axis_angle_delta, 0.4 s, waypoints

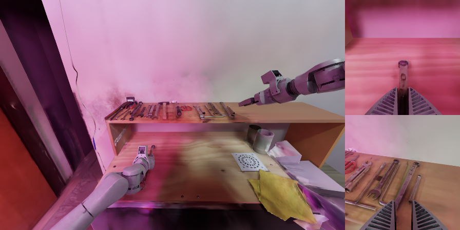R 701 -358 375, 81 22 -55, 26 -96 -1, 27. L 677 177 39, 88 -1 -48, -1 -100 0, 15. Base. Camera 48 18 611, 91 1 -41, 1 -100 -1

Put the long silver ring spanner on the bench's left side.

right position: 0.0 0.0 0.0; rotation: 0.10 -0.59 0.80 0.2; gripper: 2.7
left position: 0.1 0.1 0.2; gripper: 2.6
base: -0.1 0.1 0.0
